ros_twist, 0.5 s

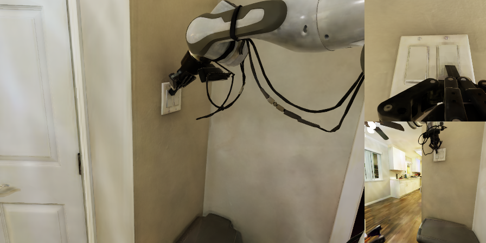R 672 24 542, 63 17 -76, -27 96 0, 0. Camera -43 476 663, 79 -55 -27, -57 -82 2

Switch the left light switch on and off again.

twist: {linear: {x: -0.059, y: -0.021, z: -0.070}, angular: {x: 0.01, y: -0.01, z: 0.00}}
gripper: {position: 0.000}
